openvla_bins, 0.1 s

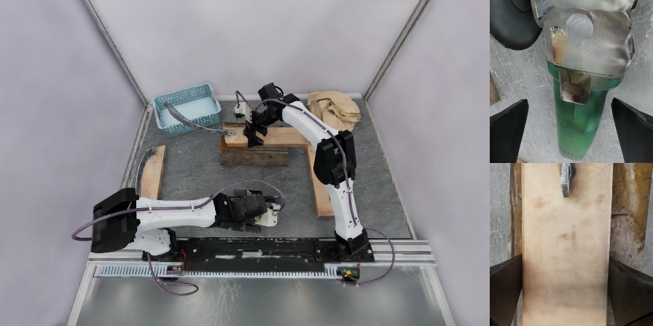R 19 -111 910, -69 32 65, 4 -88 48, 81. L -5 164 816, 34 7 94, -5 100 -6, 86. Camera 855, -3 -49 -87

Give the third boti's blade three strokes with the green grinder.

128 128 128 128 128 128 117 130 121 121 134 135 125 255
